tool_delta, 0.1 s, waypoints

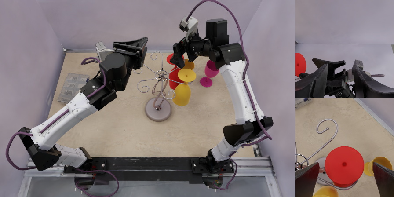R 129 592 553, -66 49 57, 65 -1 76, 88. L -17 491 501, 24 2 97, 2 -100 1, 40. Camera 968, 0 87 49, 100 0 0

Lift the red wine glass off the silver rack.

R500502506500503500501 L500500499501501499500
